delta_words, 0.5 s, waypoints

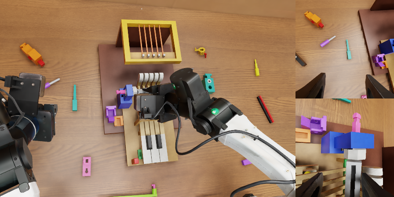R 164 715 217, -51 80 33, -12 -44 89, 49. L -102 608 147, 17 78 60, 99 -15 -8, 49. Camera 860, 22 93 28, 97 -23 0

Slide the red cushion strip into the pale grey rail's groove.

R right 66 up 76 away 41 cw 11 tipright 1 open 1 L right 0 tipaway 0 open 1
